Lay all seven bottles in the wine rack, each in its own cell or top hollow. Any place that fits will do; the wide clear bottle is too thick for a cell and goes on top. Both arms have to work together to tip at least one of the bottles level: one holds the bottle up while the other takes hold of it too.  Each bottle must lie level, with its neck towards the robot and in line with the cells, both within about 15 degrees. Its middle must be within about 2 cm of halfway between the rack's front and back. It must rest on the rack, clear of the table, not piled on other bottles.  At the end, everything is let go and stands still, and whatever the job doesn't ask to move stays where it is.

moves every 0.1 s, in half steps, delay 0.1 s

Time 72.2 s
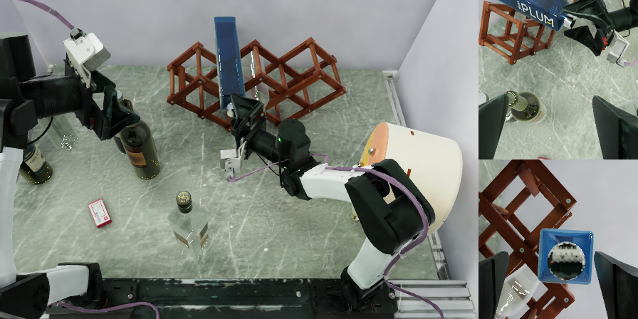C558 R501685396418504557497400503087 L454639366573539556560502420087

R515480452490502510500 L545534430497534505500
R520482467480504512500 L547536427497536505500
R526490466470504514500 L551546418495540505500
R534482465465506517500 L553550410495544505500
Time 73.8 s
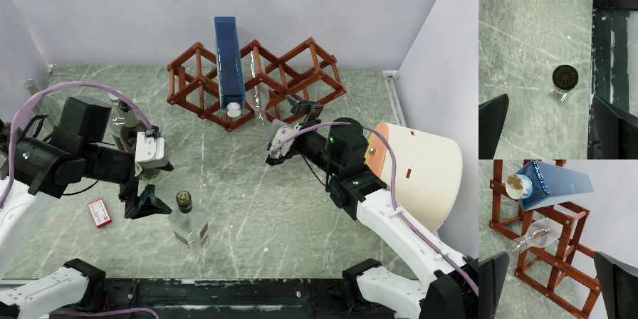C558 R529669384431512571538422550087 L475665335586550507508499400087

R565452487453516532500 L506496480499510496500
R562452485454514534500 L506496480499510496500
R562452484454514534500 L503498485498506498500
R561452480456514535500 L502500489
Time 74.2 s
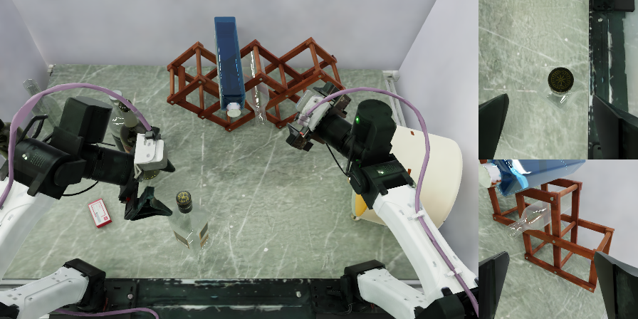C558 R539662385437516576553438557087 L475664334587549505506500400087

R558452476456514535500 L499504494
R556456475456514535500 L497504496
R555458477456516535500 L498504498
R553464477456516535500
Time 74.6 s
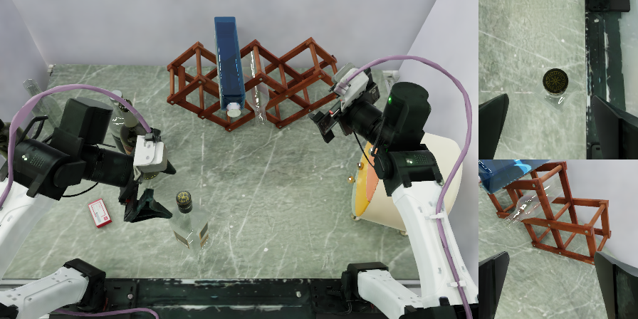C558 R552653384445522581571461559087 L476664332587548503504499400087

R553468477454516536500
R550468476458514535500
R542470477465512531500
R530476476471508528500
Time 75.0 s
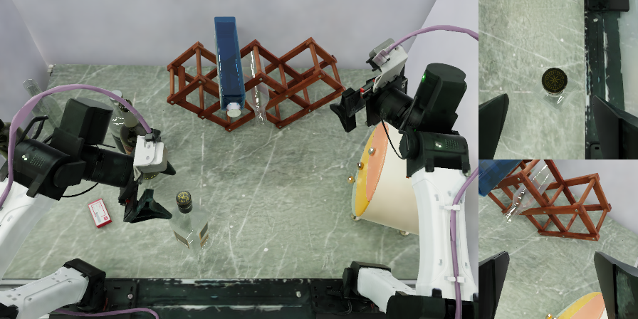C558 R562648383452528583582481554087 L476664332587549503504499400087

R512484477480502520500
R507482484487500515500
R504478489494498511500
R507474495498500509500
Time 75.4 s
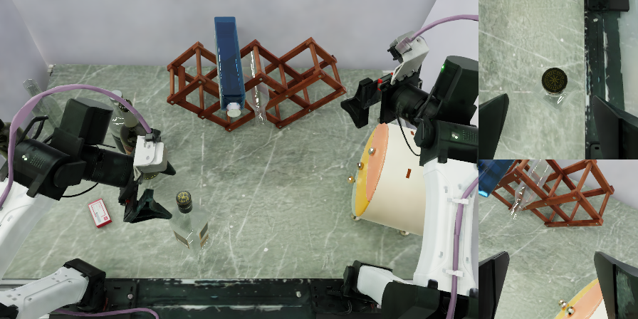C558 R568646382454534582587496550087 L476664332587549502504499400087

R509472496500500508500
R507470496501500506500
R508472498
R508472498503498505500
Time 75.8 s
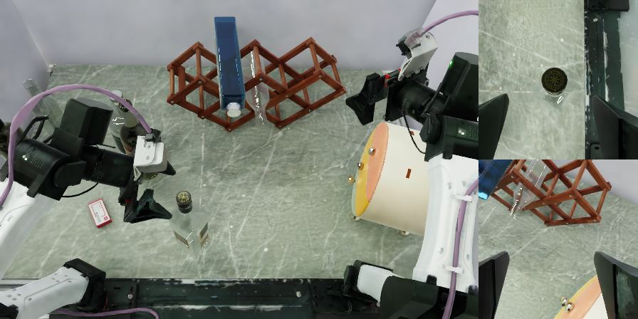C558 R570644382456534583588499547087 L476664332587549502504499400087

R505474497
R501478496
R495480495503496504500
R493480495502494502500
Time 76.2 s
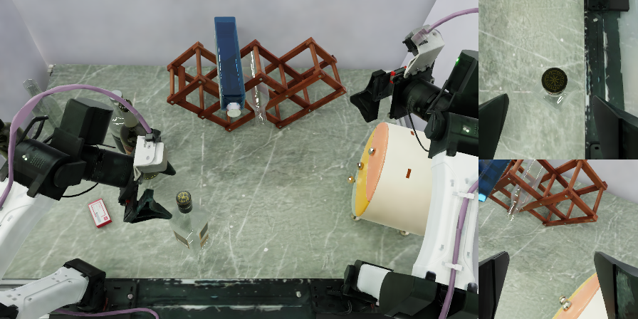C558 R572643382457534584589501545087 L476664332587549502504499400087

R493480495504496501500
R495480497504494501500
R495484497504496501500
R495488497
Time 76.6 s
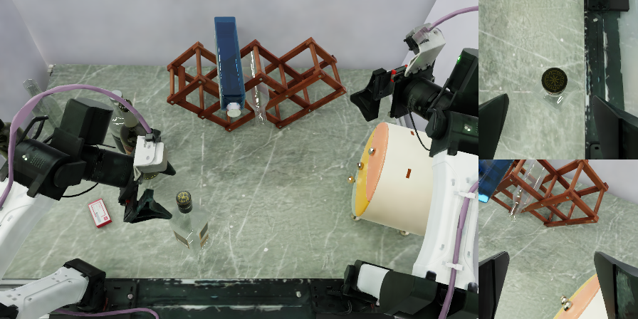C558 R572642382456534583589501546087 L476664332587549502504499400087

R498494498
hold
hold
hold
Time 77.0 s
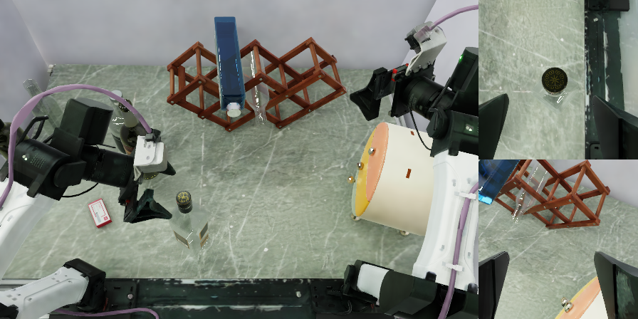C558 R571641382455532583588501547087 L476664332587549503504499400087

hold
L514520497
L527540495
L527538495
L529530504507498496500
L530518516511496494500
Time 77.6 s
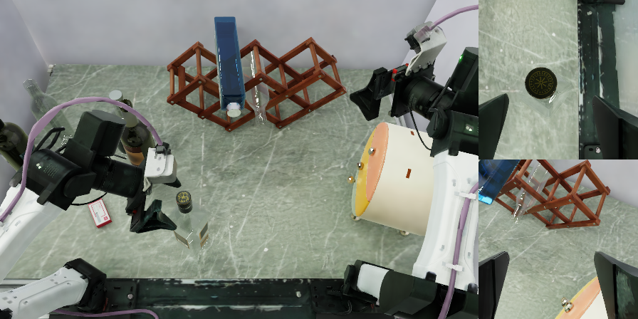C558 R571641382455532583588501547087 L478671329586551499502495400087

L530522516511498494500
L529518515509498494500
L525510515509496494500
L523504514509498494500
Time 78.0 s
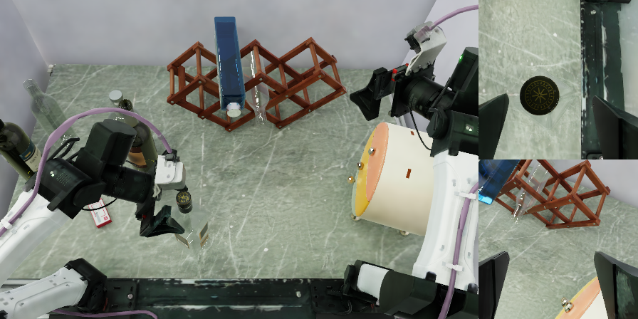C558 R571641382455532583588501547087 L481677329586551500503495400087

L519500513509498494500
L517500513509498494500
L516502511509498494500
L518504509509500494500
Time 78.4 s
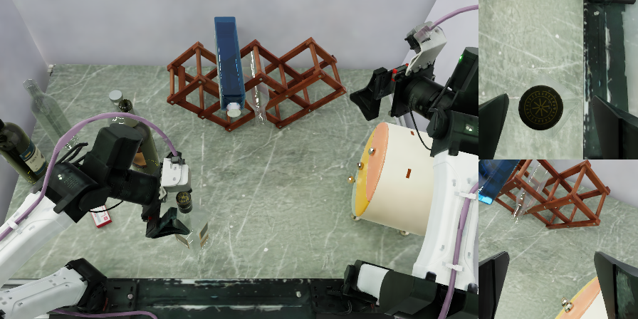C558 R571641382455532583588501547087 L483680330586551501504496400087

L516498509509500494500
L512492510509500494500
L510488510507500495500
L508488509507500495460
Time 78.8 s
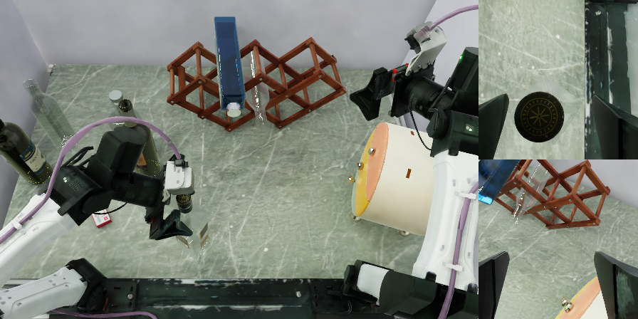C558 R571641382455532583588501547087 L484682330586551501504496400087

L507490507507500495460
L507490507507500495460
L507490505505500495460
L505492503504500497460
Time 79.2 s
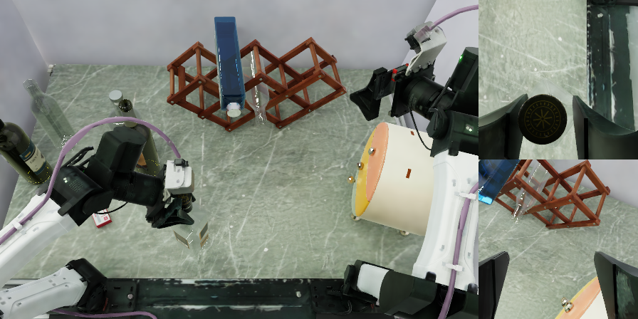C558 R571641382455532583588501547087 L485681331587550502504497400045

L502494502502500498470
L502496500502502498472
L502496500502502498472
L502496500502502500472
L502496500
L502496500
L502496500
L502496500
L500496502
L500496502
L500496502
L500496502
L500496502
L500496502
L500496502
L500496502
L500496500
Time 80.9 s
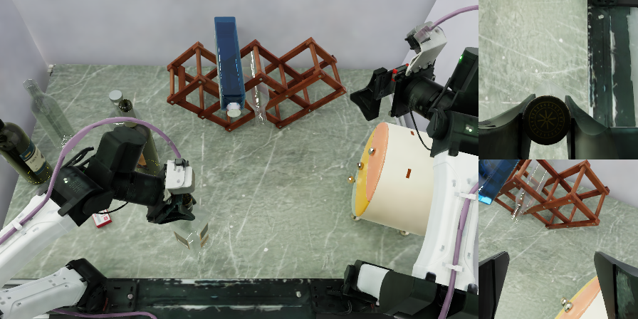C558 R571641382455532583588501547087 L485681331587549503504498400028

L500496500
hold
hold
L505468505507500493490
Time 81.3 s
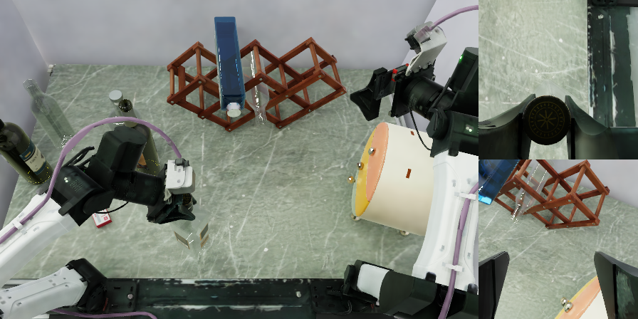C558 R571641382455532583588501547087 L485681331587550502504498400028

L510440510514502487490
L522406520529500484490
L536378529543500481490
L553378538556498483490
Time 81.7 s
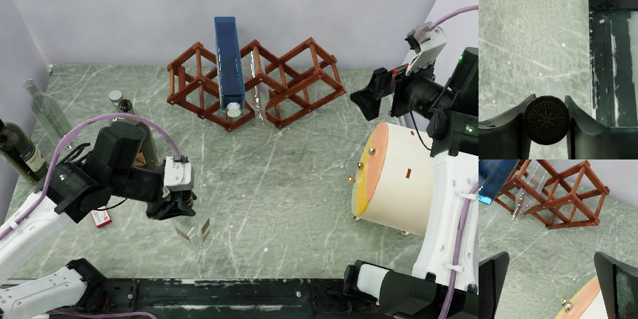C558 R571641382455532583588501547087 L486675332588547504503504400028

L562390545560496486490
L576406554565492487490
L586408564571488486490
L595408567572488482490
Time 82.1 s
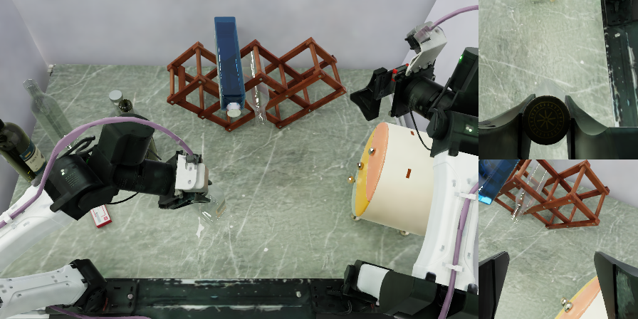C558 R571641382455532583588501547087 L495664334589545509498525403028

L599404568571486478490
L588402564566486475490
L590404562564486473490
L593406557564486473490
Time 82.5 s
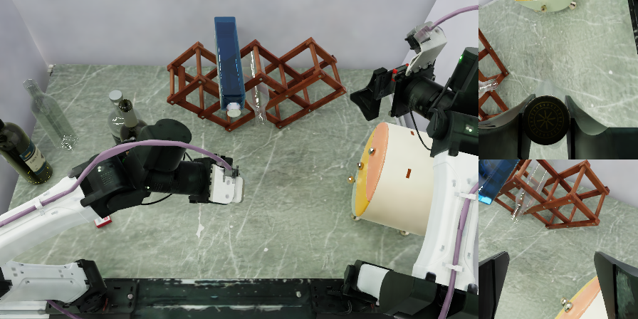C558 R571641382455532583588501547087 L508663338588545517494545411028

L596406554564488471490
L602410551566488471490
L600412551565486469490
L602410551565486467490
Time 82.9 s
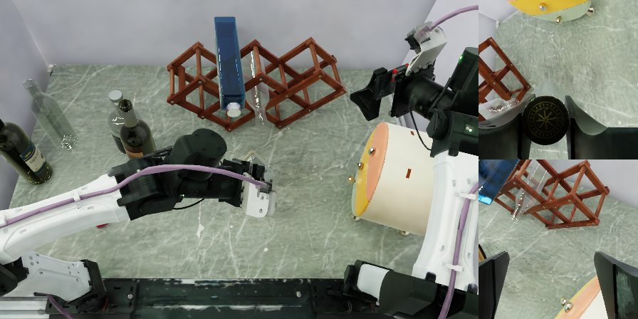C558 R571641382455532583588501547087 L522665341587543523491561421028

L575402546554486465490
L573400547554484465490
L573402547556484464490
L585408548562484465490
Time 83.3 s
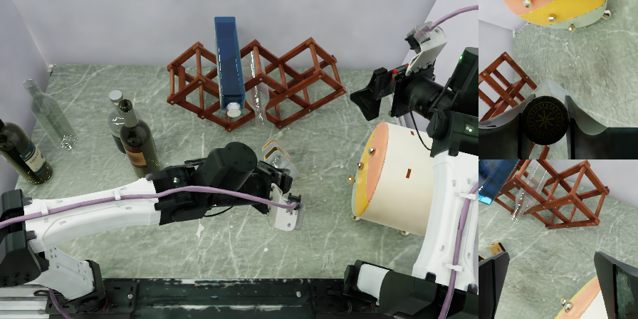C558 R571641382455532583588501547087 L533669343587539529489573432028

L569410541552486465490
L564418542553484467490
L560416547555482467490
L569416551558480466490
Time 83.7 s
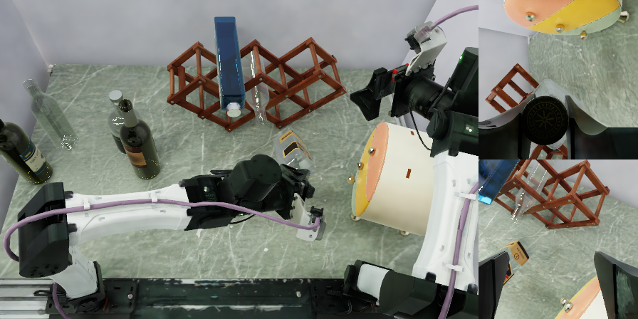C558 R571641382455532583588501547087 L544675346587536534488582445028

L574428555561480467490
L570434555561478469490
L562430557561478467490
L555428558559476468490
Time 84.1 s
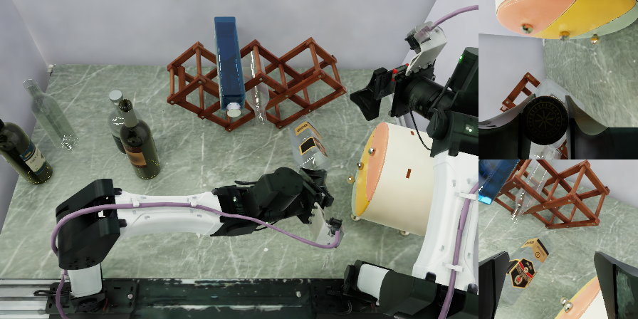C558 R571641382455532583588501547087 L555684351586532540485591460028

L551428559557476468490
L544424556555476469490
L534414548549480468490
L524414538540482467490
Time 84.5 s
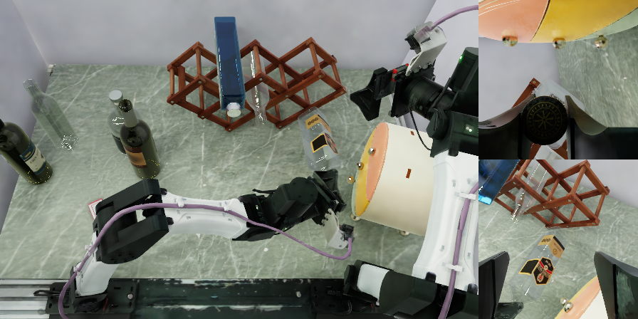C558 R571641382455532583588501547087 L563692357584527547484595474028

L517410533534484467490
L512406530530484467490
L510406529528486468490
L507408527525486471490
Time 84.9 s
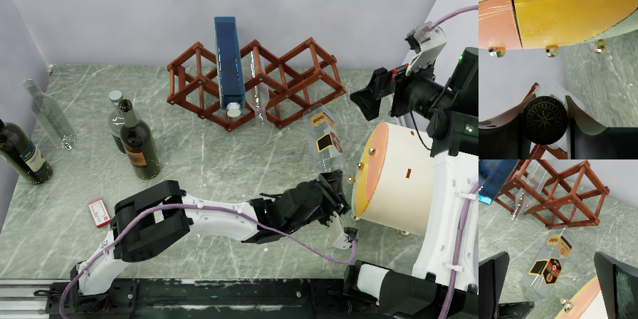C558 R571641382455532583588501547086 L568697359584524550483597482028

L505408525522486469490
L503408526522486469490
L501410526522484469490
L502410528523484471490
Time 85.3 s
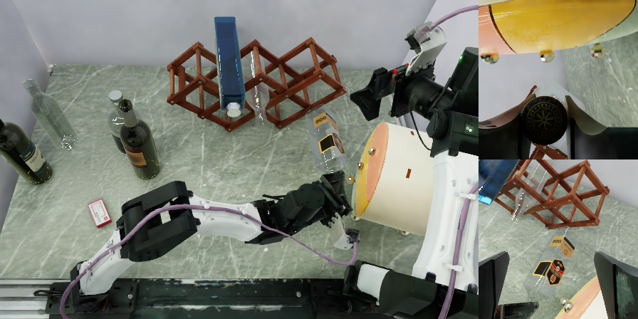C558 R571641382455532583588501547086 L570700360584523550482597485028

L503408526523486471490
L499404525520486469490
L496398523520486469490
L496394521520486467490
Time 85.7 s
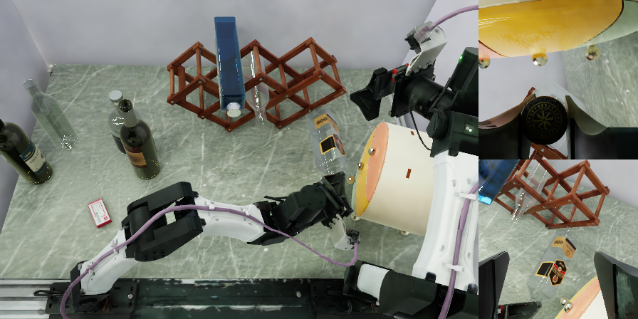C558 R571641382455532583588501547086 L571702361583523550481597486028

L496392521520486467490
L496394521520486467490
L494396522518486470490
L494400520518488470490
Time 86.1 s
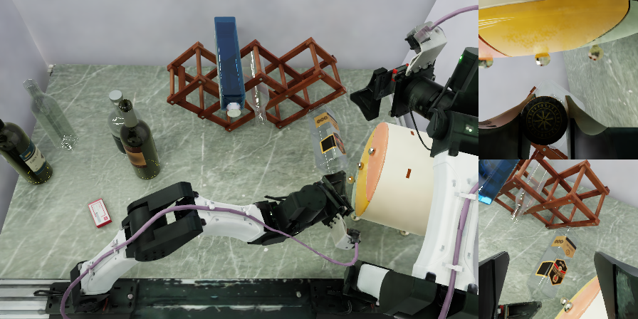C558 R571641382455532583588501547086 L571701361583521551483598487028

L495414515515490473490
L495428507512494477490
L498444502506496480490
L500456500503500485490
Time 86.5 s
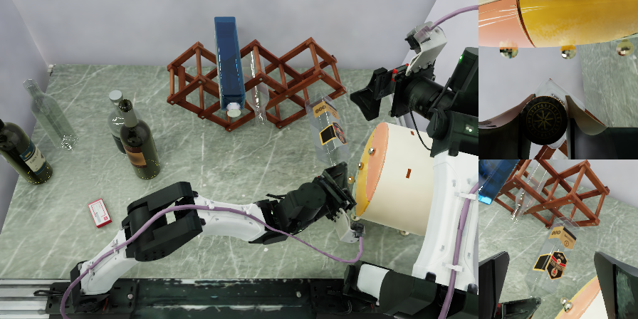C558 R571641382455532583588501547086 L570695364582514556489599492028

L500466498502502489490
L501476496501504494490
L501484494
L501488494
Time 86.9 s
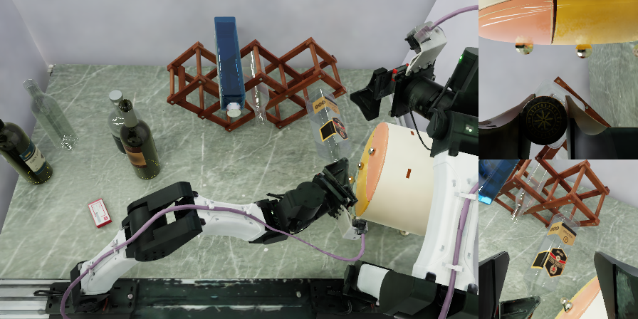C558 R571641382455532583588501547086 L570691364581508558495600494028

L501490494
L501492494
L501498496
L502506498
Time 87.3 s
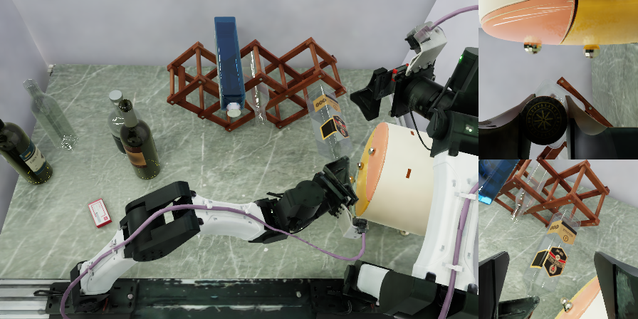C558 R571641382455532583588501547086 L570688364582506557496600494028

L502512498
L502514498
L500514500
L498514500
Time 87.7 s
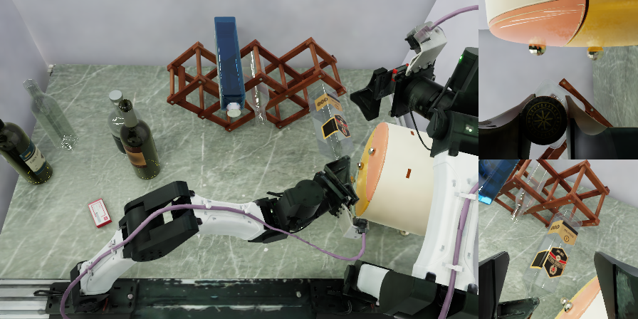C558 R571641382455532583588501547086 L571688364582506557497600495028

L498514500
L500514500
L499524506498496509490
L498532513498496513490
L499536515499494515490
L501532514498496513490
L501532516500494512490
L502532518500494512490
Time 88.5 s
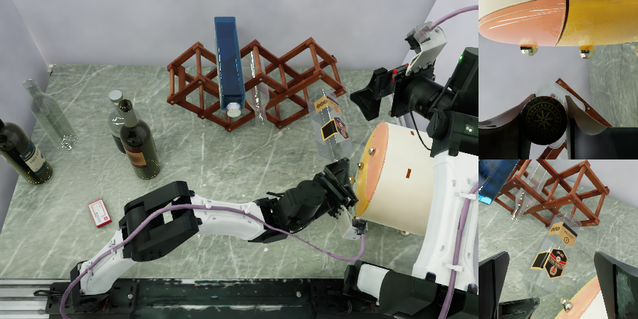C558 R571641382455532583588501547086 L570690364582509556493600493028

L502532522501494514490
L501536524501492514490
L501540526503492516490
L501540524503492514490
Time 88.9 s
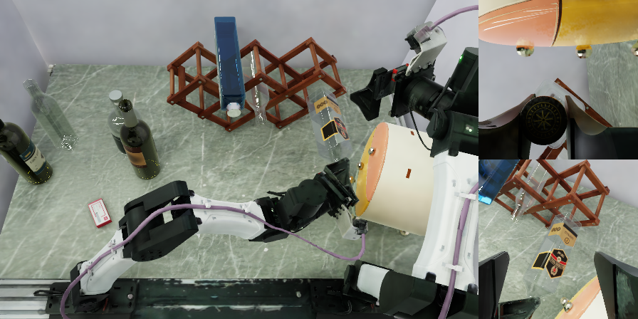C558 R571641382455532583588501547086 L571690364582511557491599493028

L500540522503492514490
L500540520502492512490
L500542520502492512490
L500542520502492512490
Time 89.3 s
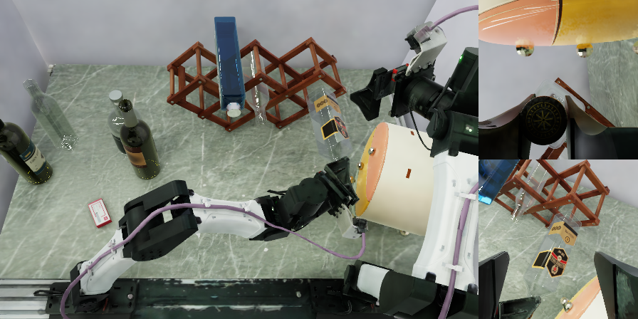C558 R571641382455532583588501547086 L571690364581512557490599493028

L500542520502492512490
L500540518500494510490
L496534513500494508490
L497518507499496504490
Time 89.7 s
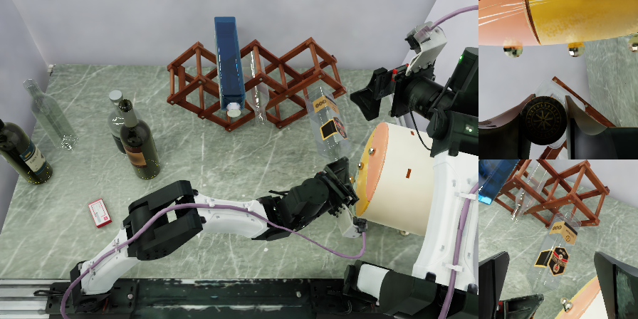C558 R571641382455532583588501547086 L571694366580514559487599494028

hold
L502490498
L504488497
L502490498
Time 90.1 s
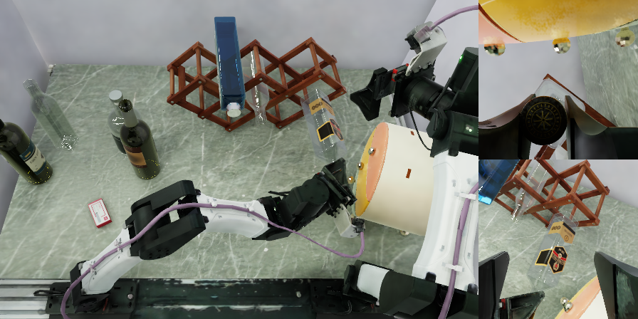C558 R571641382455532583588501547086 L570697367578517560484599493028

L502490498
L502492498
L502492498
L502492498
L502492498
L502492498
L502488498
L500484498
L500484500
L498484502
L498484502
L498486502
L499486504
L499486504
L499486506
L497486507
L498488509
L498490509
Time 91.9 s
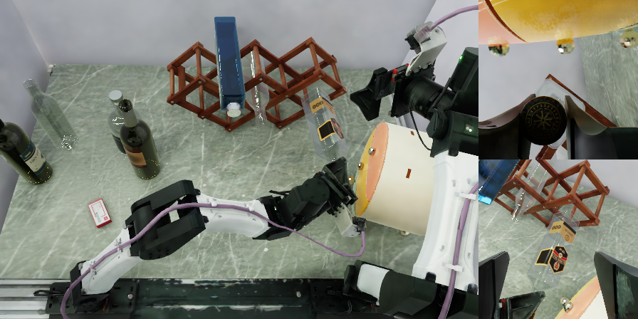C558 R571641382455532583588501547086 L570696368578516560485599494028

L498490509
L498490509
L498492509
L500492508
L499494506
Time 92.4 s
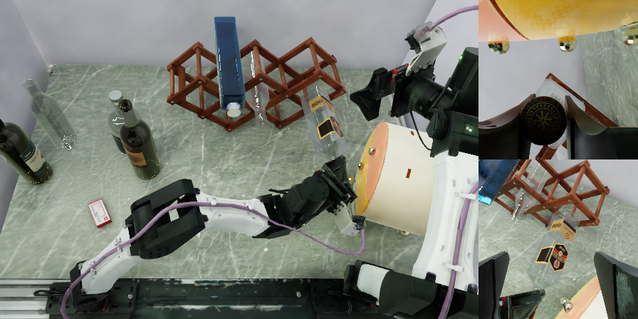C558 R571641382455532583588501547086 L570695369578516560485599493028

L501494504
hold
L502498502
L500498502
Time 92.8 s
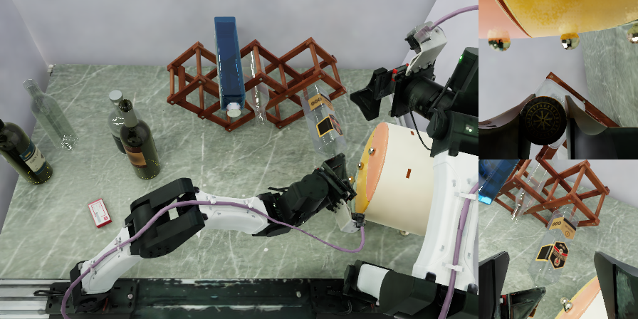C558 R571641382455532583588501547086 L570695370578515561486599494028

hold
L501500504
hold
L500500502
L500500502
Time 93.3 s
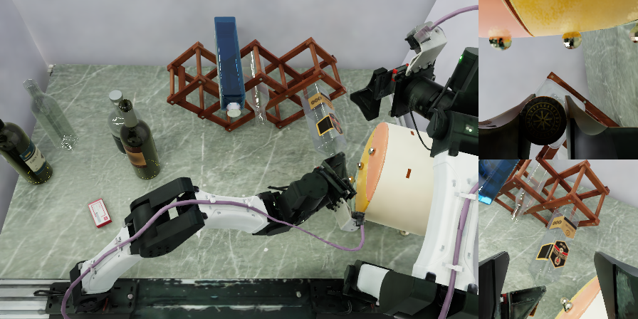C558 R571641382455532583588501547086 L570694370578515561486599494028

L500502502
L501502504
L501502504
L501502504
L500504502
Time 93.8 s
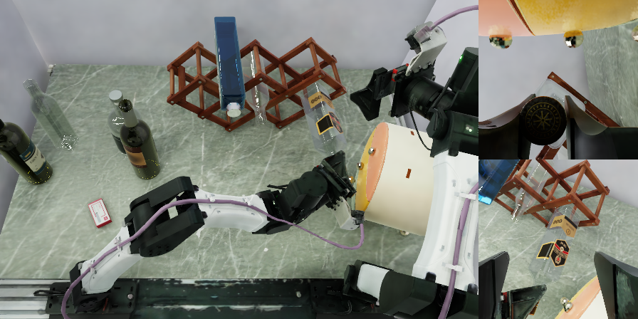C558 R571641382455532583588501547086 L570694371578515560486599494028

L502504502
L502504502
L502504502
L501508504
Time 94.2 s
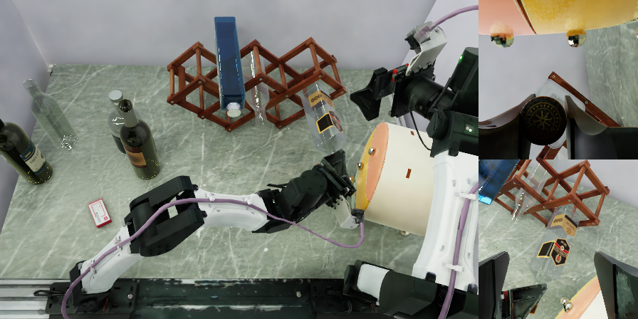C558 R571641382455532583588501547086 L570694372578514560487599494028

L500510508
L498512513
L499512516
L500512512
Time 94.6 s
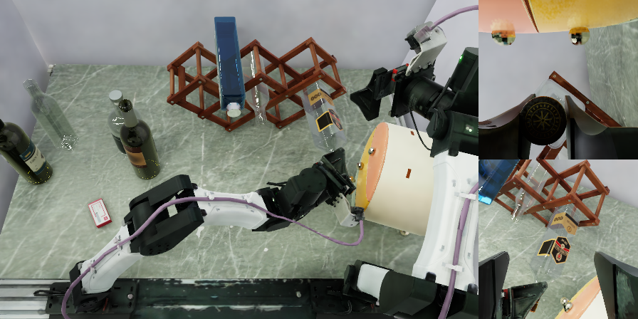C558 R571641382455532583588501547086 L569693373578514560487599494028

L503514505
L502518500
L504518499
L504518499499500506490
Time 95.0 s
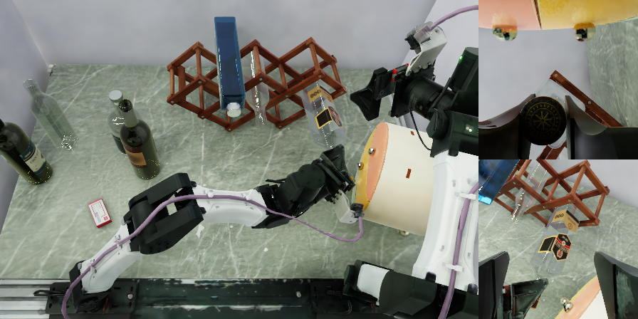C558 R571641382455532583588501547086 L569692374579513560488599494028

L502518500499500506490
L502518500
L502520500
L502518498
L502516498
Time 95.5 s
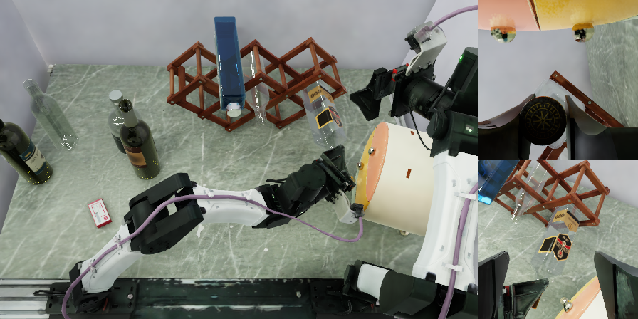C558 R571641382455532583588501547086 L570693374579514560487599494028

L500510498
hold
hold
hold
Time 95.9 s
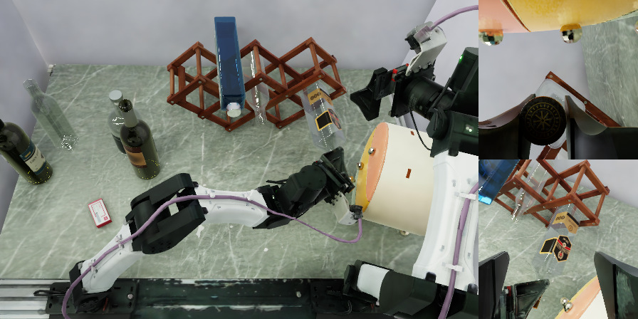C558 R571641382455532583588501547086 L570695374578516560485599493028

L500496498
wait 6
L491492508495506497490
L483484516491514496490
L482486532495514497490
L479488549499510496490
L478490564504506497490
L484492564506506499490
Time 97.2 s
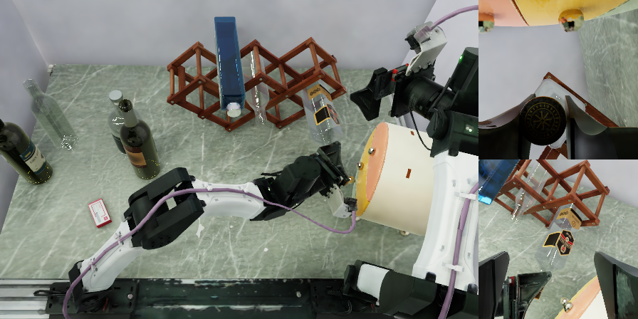C558 R571641382455532583588501547086 L568696380580517557485599492028

L494494550508508498490
L502496542508508498490
L507500533506506499490
L508500529505506497490
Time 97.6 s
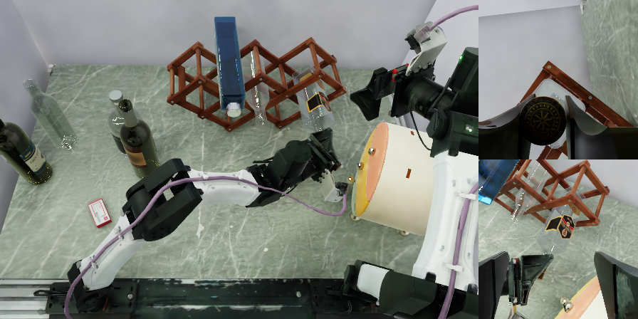C558 R571641382455532583588501547086 L565696389580516558484599494028

L504496530504504497490
L502494528504504497490
L501492526
L502494522
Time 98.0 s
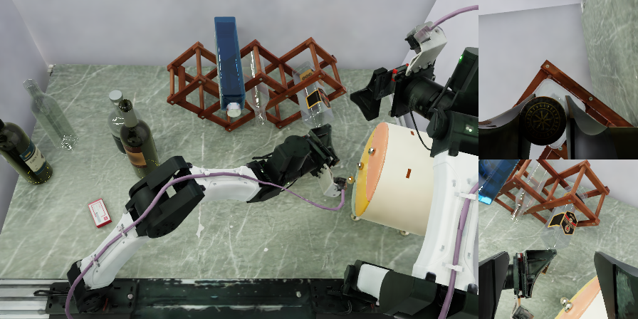C558 R571641382455532583588501547086 L565697393580516558485599494028

L502498522
L504502520
L503502516
L504500511
